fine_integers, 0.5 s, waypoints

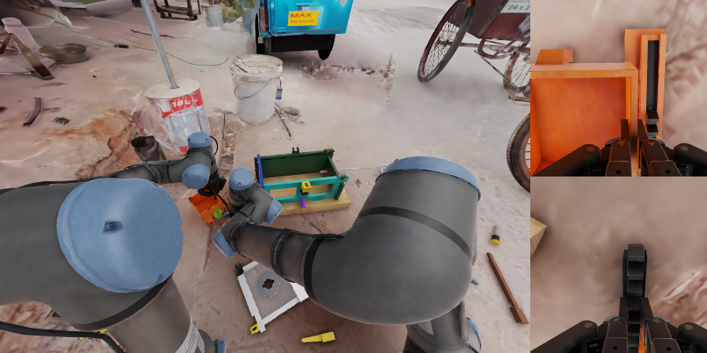R 507 180 23, 13 22 -97, -70 71 7, 12. L 570 276 65, -4 4 -100, 70 -71 -6, 7. Camera 94 4 750, 66 6 -75, 6 -100 -3
50729,17990,2270,-11016,27098,2305,1236,56956,27583,6509,-28552,-11793,371,655

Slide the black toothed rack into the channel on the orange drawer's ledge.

48822,16008,2069,-10608,26213,2826,2273,56940,27576,6501,-28552,-11790,388,0
